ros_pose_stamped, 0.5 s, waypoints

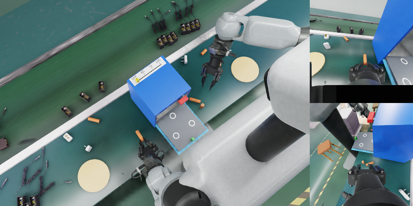R 270 -198 143, -36 40 -84, 91 36 -22, 36. L 256 184 48, 70 -13 -70, -2 -99 16, 16. Camera 89 247 1242, 22 -18 -96, -58 -81 1
right_pose: {position: {x: 0.2699, y: -0.1979, z: 0.1432}, orientation: {x: -0.563, y: -0.777, z: -0.056, w: 0.275}}
right_gripper: {position: 0.0362}
left_pose: {position: {x: 0.2563, y: 0.1838, z: 0.0483}, orientation: {x: 0.922, y: 0.019, z: 0.380, w: 0.077}}
left_gripper: {position: 0.0158}

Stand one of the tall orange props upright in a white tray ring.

right_pose: {position: {x: 0.2708, y: -0.1885, z: 0.1317}, orientation: {x: -0.419, y: -0.880, z: -0.056, w: 0.217}}
left_pose: {position: {x: 0.2463, y: 0.1636, z: 0.0678}, orientation: {x: 0.923, y: 0.183, z: 0.310, w: 0.137}}
left_gripper: {position: 0.0012}
